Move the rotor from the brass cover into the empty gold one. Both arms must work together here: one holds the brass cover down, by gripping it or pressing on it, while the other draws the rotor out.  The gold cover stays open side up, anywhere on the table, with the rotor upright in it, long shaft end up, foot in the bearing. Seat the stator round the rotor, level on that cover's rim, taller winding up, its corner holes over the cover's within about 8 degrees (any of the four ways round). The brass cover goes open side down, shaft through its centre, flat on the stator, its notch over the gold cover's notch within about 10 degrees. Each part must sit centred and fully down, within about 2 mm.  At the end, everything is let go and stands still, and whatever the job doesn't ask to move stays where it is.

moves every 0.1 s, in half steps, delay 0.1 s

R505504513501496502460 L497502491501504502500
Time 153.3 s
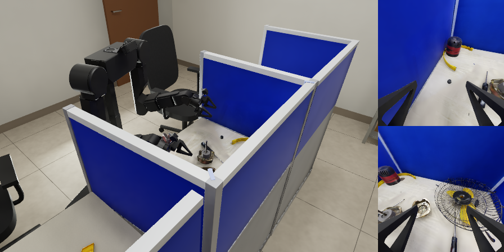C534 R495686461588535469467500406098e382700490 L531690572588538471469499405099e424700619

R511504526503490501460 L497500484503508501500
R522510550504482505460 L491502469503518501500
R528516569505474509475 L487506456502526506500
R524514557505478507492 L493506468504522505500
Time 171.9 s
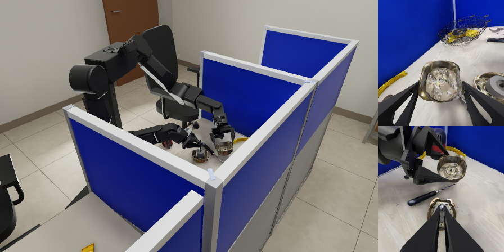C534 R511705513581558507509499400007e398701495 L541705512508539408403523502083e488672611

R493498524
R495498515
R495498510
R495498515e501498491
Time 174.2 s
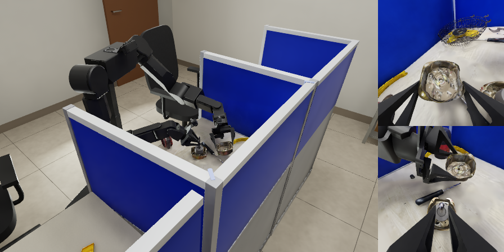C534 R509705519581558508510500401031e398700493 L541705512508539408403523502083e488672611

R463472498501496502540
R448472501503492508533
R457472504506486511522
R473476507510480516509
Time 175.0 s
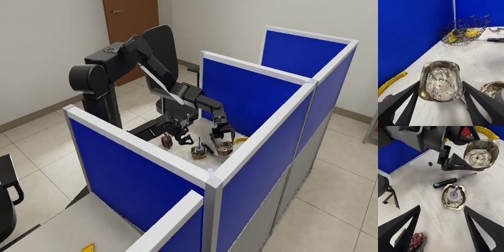C534 R497699524561572533532516406088e400699485 L541705512508539408403523502083e488672611

R499488503507478521500
R499492503508478523500e551474446
R502494499508480523500e554466437
R496500501502474525500
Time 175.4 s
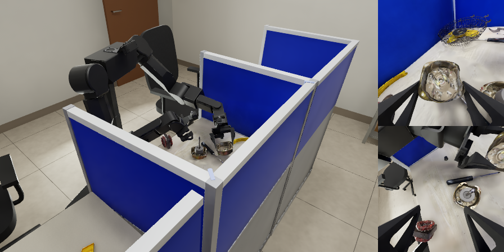C534 R494695528542576550545530416088e408695479 L541705512508539408403523502083e488672611

R498500511507474525500
R499498515509476525500e557458446
R496500514502478525500e564442429
R495506498491480522500
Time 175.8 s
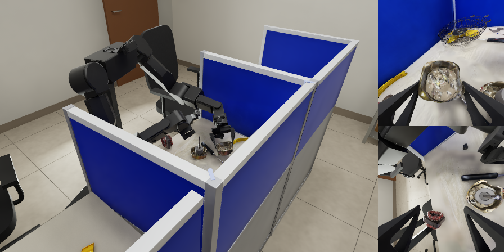C534 R491693533517577562554546429088e418689469 L541705512508539408403523502083e488672611

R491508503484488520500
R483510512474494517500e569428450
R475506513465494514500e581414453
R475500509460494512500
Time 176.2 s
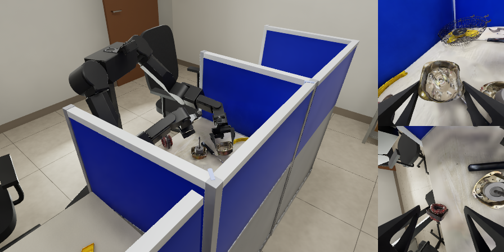C534 R487695534499585553550546426088e431676459 L541705512508539408403523502083e488672611

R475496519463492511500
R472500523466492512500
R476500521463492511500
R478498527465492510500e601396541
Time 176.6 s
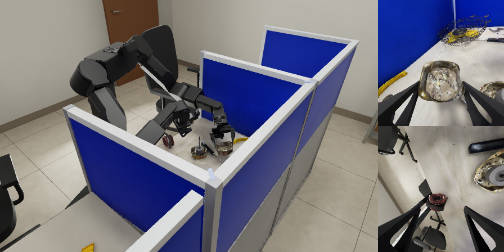C534 R482697535488595529545531416088e448658456 L541705512508539408403523502083e488672611

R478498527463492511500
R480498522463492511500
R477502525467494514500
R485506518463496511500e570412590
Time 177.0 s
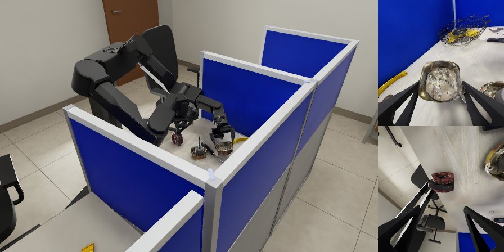C534 R475697540476597506545516412088e465641466 L541705512508539408403523502083e488672611

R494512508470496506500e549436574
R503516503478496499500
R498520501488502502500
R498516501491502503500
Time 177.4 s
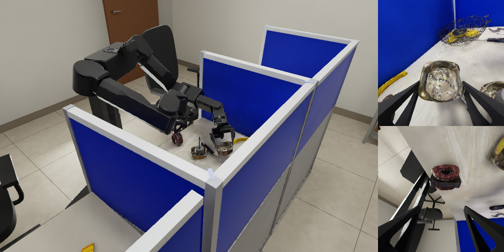C534 R471699542471595489547504412088e473631478 L541705512508539408403523502083e488672611

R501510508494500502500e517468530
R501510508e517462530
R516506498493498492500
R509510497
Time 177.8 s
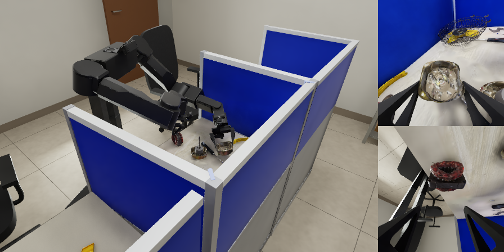C534 R469702542468594486546502411088e475628481 L541705512508539408403523502083e488672611

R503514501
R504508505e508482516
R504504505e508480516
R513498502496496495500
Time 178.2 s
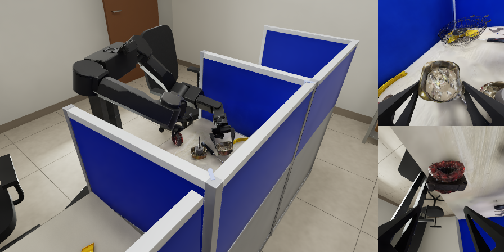C534 R468704541467593486545502411088e475627482 L541705512508539408403523502083e488672611

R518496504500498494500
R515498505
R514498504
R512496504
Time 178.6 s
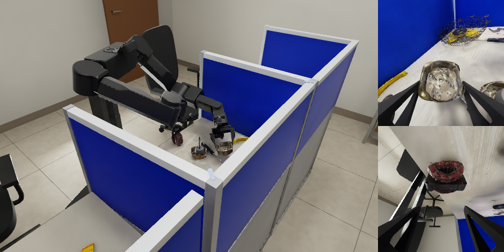C534 R469704541468593485546502411088e476626483 L541705512508539408403523502083e488672611

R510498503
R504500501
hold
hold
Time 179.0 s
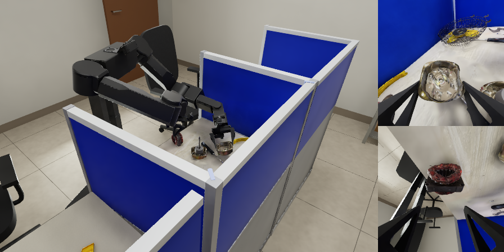C534 R470704541469594485546501411088e476626484 L541705512508539408403523502083e488672611

hold
R510502505
R520504508
R542510517501502496500
R557514523502502493500e510482535
R541510515e511478530
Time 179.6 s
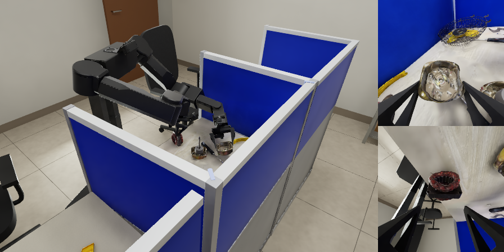C534 R475705544471595486547502412088e477625486 L541705512508539408403523502083e488672611

R529520503497502497500
R520536502499502498500
R509534501
R492536501
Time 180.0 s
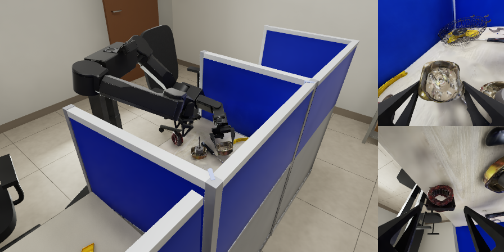C534 R483708546475596486546499411088e478623490 L541705512508539408403523502083e488672611

R481538500
R480538498
R482532498
R486528496
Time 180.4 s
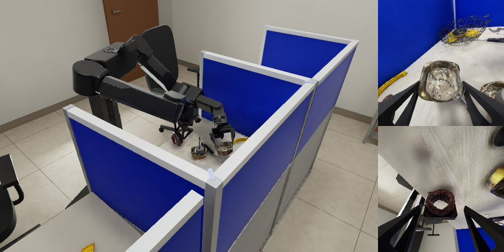C534 R482713545475596486546499411088e477627491 L541705512508539408403523502083e488672611

R486524496
R483524495
R483526495
R483528495
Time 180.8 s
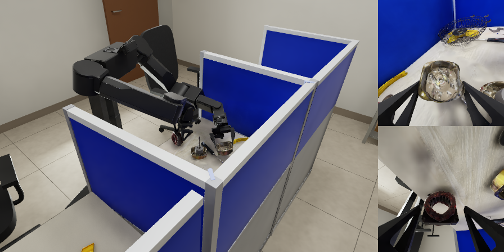C534 R482715545475596486547499412088e477628491 L541705512508539408403523502083e488672611

R483522495
R488514496
R488512496
R489512498
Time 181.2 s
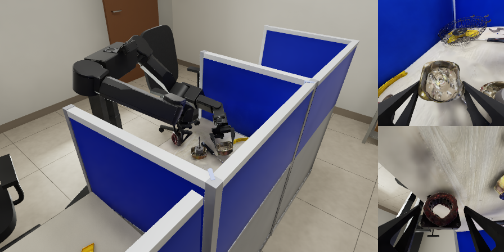C534 R481717545475596486547499412088e477630491 L541705512508539408403523502083e488672611

R489512498501500504462
R488512496501500504462
R492510496499502503475
R492508494499502503481
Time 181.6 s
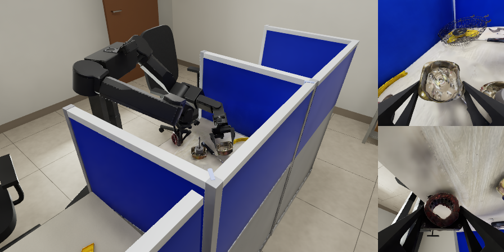C534 R480717546475596487547500412070e477630491 L541705512508539408403523502083e488672611

R492508496501500502481
R492508496501500502481
R492508496
R492508496
R492508496
R492508496
R492508496
R492508496
R492508496
R492508496
R492508496501502502514
R492508496501502502510
R492508496501500502509
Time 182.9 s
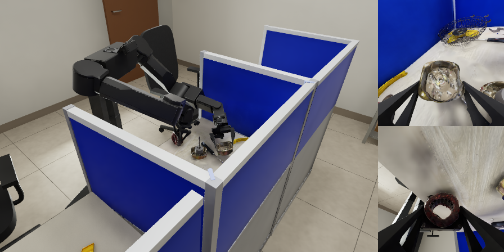C534 R480718546474596487547500412074e477630491 L541705512508539408403523502083e488672611

R498502494
R501500496
hold
R498498501499500503500
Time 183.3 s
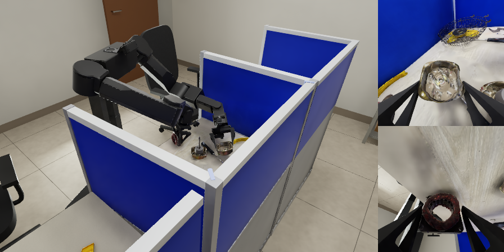C534 R480718545474596487546500411078e476631490 L541705512508539408403523502083e488672611

R496498501497500503500
R495498504498498505500
R497500503
R500498506
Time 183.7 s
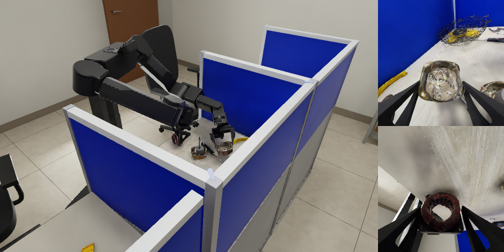C534 R479719544472595486547500412078e476631490 L541705512508539408403523502083e488672611

R500498506
R500498506
R500498506
R500498506499500503472
R498498507499500503472
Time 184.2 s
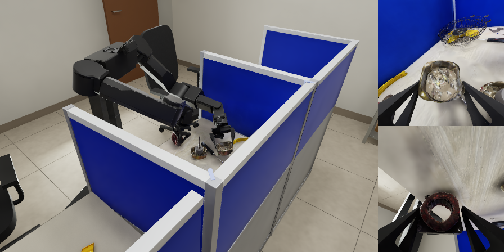C534 R479719544472595485547500412074e476631491 L541705512508539408403523502083e488672611

R502498506500500500482
R501498502500500500481
R501498502500500500481
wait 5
R500484500
R502468499
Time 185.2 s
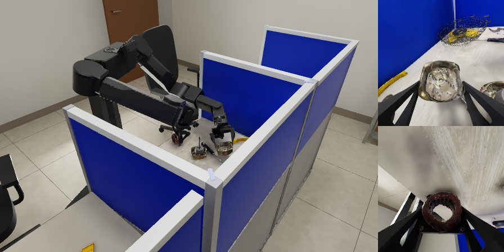C534 R478719545471594485547500412070e477630491 L541705512508539408403523502083e488672611

R504432499
R508398499
R511376502504498494490
R506376500
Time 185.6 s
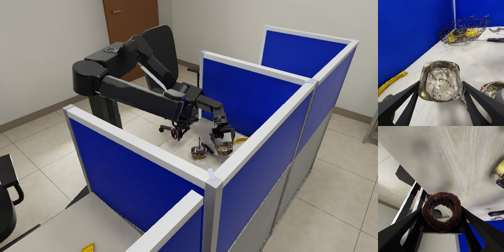C534 R478707545470594484546500411070e478623490 L541705512508539408403523502083e488672611

R507396491506500492490
R512414485509504484490e493422462
R515444476514508478490e487448445
R522460467515508469490
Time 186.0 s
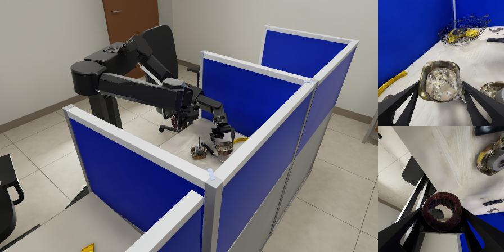C534 R479690545475596489543501410070e478610485 L541705512508539408403523502083e488672611

R522474467518512468490
R516478467519512470490
R514480474521512469490
R510484475521512469490
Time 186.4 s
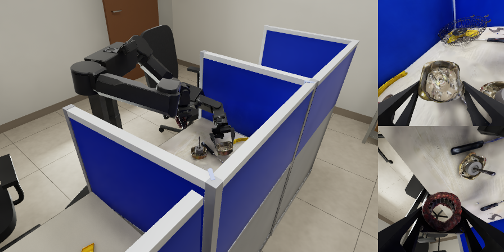C534 R486685538498600500535501406070e474609473 L541705512508539408403523502083e488672611

R510484473521512469490
R512480473521512469490
R512480473521512469490
R513480472521512469490
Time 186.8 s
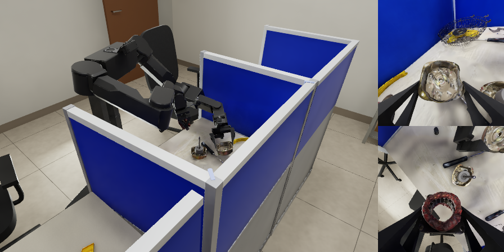C534 R490683533520597511526506404070e468616461 L541705512508539408403523502083e488672611

R514484474516510467490
R517486475513512466490
R517490481509508465490
R517494483506508464490
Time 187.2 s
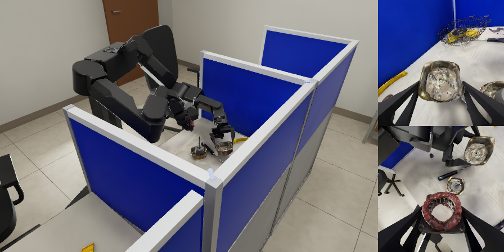C534 R494682528544588517520509402070e462624453 L541705512508539408403523502083e488672611

R519498481502508463490
R516504480501508466490
R518504479500508464490
R520504478500508464490
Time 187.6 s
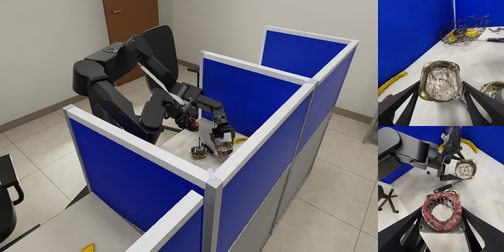C534 R500681525567573515516506401070e459632452 L541705512508539408403523502083e488672611

R519506476501508466490
R524506472500510464490
R527506467498514465490
R524508471498512469490e467558497
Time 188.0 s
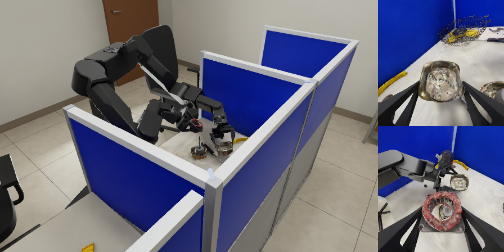C534 R505682523584553512512503401070e455642451 L541705512508539408403523502083e488672611

R514506480499508479490e471546497
R510512480500508487490
R515500478500508483490
R518494479500508481490
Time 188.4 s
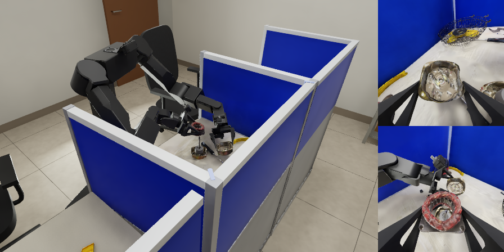C534 R507685521591542508508501400070e451650452 L541705512508539408403523502083e488672611

R514496478499506485490
R509502482500504489490
R509500482501504491490e476524493
R507496483500506494490
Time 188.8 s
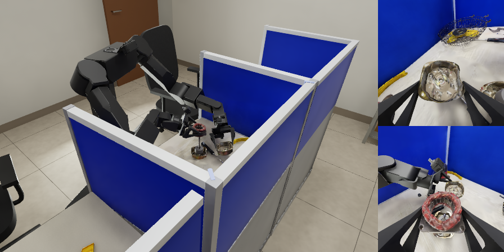C534 R509686521593535507507500400070e449654452 L541705512508539408403523502083e488672611

R507494483501506496490
R506488487500502494490
R505486490500502494490
R506484487501502496490
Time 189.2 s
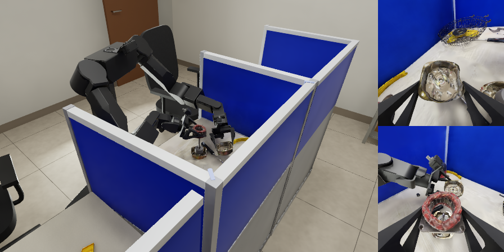C534 R509687520593535505506500400070e447656452 L541705512508539408403523502083e488672611

R505484490
R502488489
R501492496
R500494500
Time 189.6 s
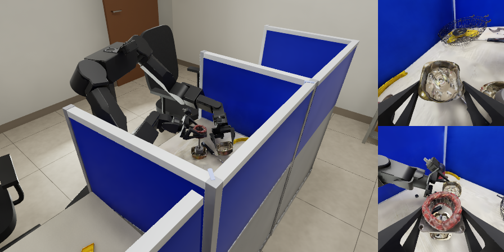C534 R510687518594534504505500400070e447656451 L541705512508539408403523502083e488672611

R499494503
R499496503
hold
hold
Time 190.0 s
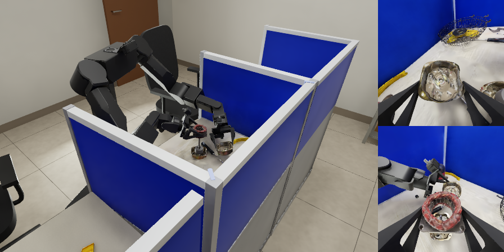C534 R510686518594534504505500400070e446656451 L541705512508539408403523502083e488672611

hold
R500508500
R500516500
R501540497
R502566495
R502556489497506503490
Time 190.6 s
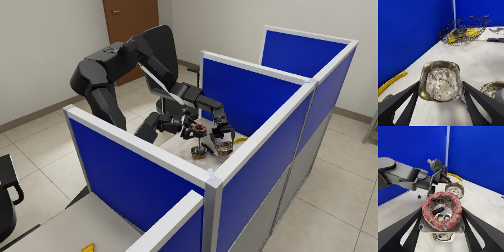C534 R509688520595531507507502400070e445658452 L541705512508539408403523502083e488672611

R503550490497504503490
R506538500
R507544495e481530511
R502540495497504503490e483528512
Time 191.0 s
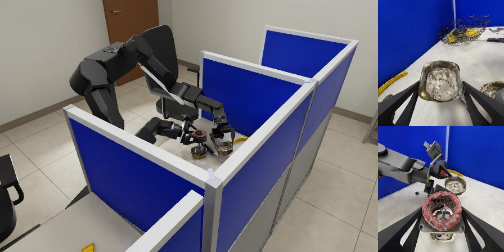C534 R510696520595531507507501400070e441663452 L541705512508539408403523502083e488672611

R500536494498504505490
R504528499
R506522500
R504524499
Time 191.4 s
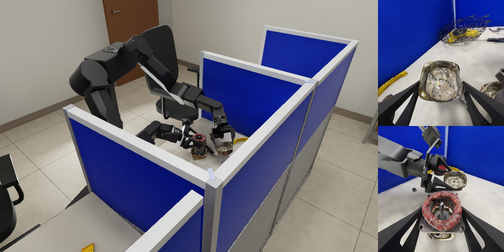C534 R510701519594532505506500400070e439666453 L541705512508539408403523502083e488672611

R499526504
R500526506
R504524505
R504516505
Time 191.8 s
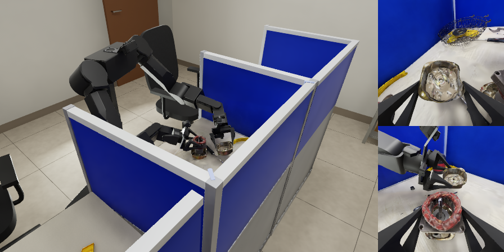C534 R510704518595532505505499400070e438667454 L541705512508539408403523502083e488672611

R503512508
R501508510
R501508510
R501508510
R501508510
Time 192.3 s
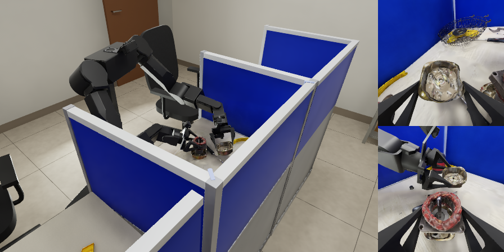C534 R510705518594532505505499400070e437668454 L541705512508539408403523502083e488672611

R500506506
R501504502
R500504500
hold
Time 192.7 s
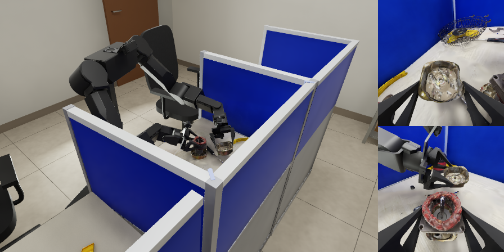C534 R510705519594533505505499400070e438668455 L541705512508539408403523502083e488672611

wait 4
R498504501
R498506501
R497510499
R497510499
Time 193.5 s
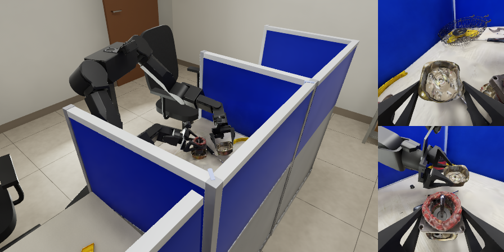C534 R510706519594533505505500400070e437669455 L541705512508539408403523502083e488672611

R499512498
R501510497
R501510497
R501510497
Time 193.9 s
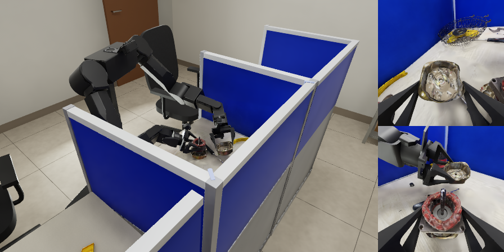C534 R509709519594533505505499400070e437670455 L541705512508539408403523502083e488672611

R502512499
R501514497
R503508497
R501510497
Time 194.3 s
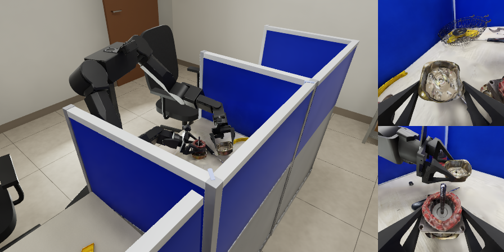C534 R509711519594533505505499400070e436671456 L541705512508539408403523502083e488672611

R502512499
R502514499
R501516497
R501512497
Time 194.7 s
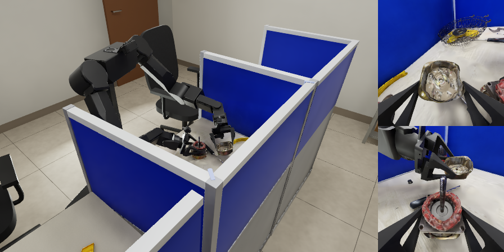C534 R509714519594533505505499400070e435672456 L541705512508539408403523502083e488672611

R501512497
R502508499
R502506499
hold
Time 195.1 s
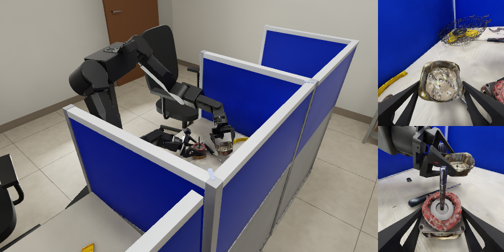C534 R509716519594533505505499400070e434673457 L541705512508539408403523502083e488672611

hold
hold
hold
R502498499499500498519
R502498499499500498519
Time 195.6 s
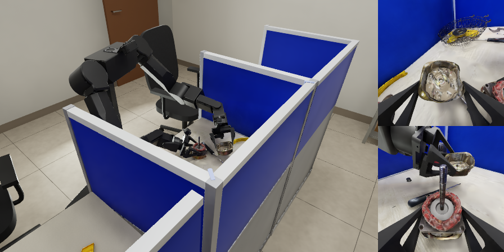C534 R509716519594533505505499400070e434673457 L541705512508539408403523502083e488672611

R500500500500500500517
R496504499
R497504497
R497504497
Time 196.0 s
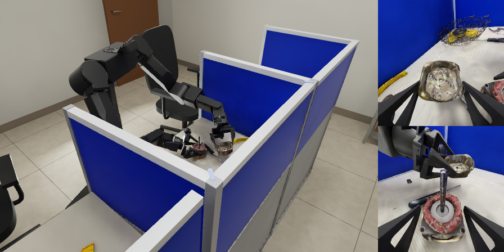C534 R510715519595532505505500400087e434673457 L541705512508539408403523502083e488672611

R497504497
R494490496 L496502501501500496490
R492476494 L494502502501500491490
R487446500501498502509 L489500506503500480490
R485426499499498503509 L484496508502500470490
R496430501499496496506 L475502507500502481490
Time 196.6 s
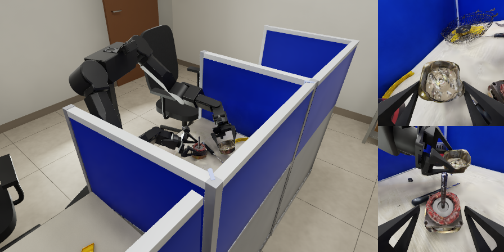C534 R507712519593536503504500400092e435671456 L544703513515539409406534499083e488672613

R496438514498492507500 L472504505501502478490
R487450517496492525500 L481496507501500468490
R493430528497488527500 L474492509502500463490
R495428534497488529500 L474494509504500463490
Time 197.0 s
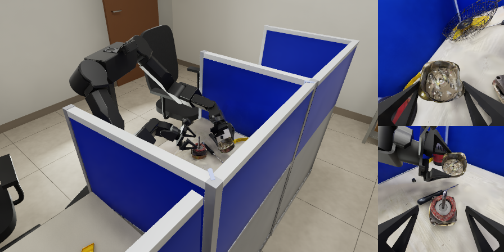C534 R505703520587549504506498400095e443662454 L543702515525537410415553498083e484675617

R490438544496486531500e569424516 L468494507502502463490
R490440544496486531500e562426521 L472492505502502463490
R497430533497490529500 L473492507502500463490
R501422527498492530500 L473494507502500463490
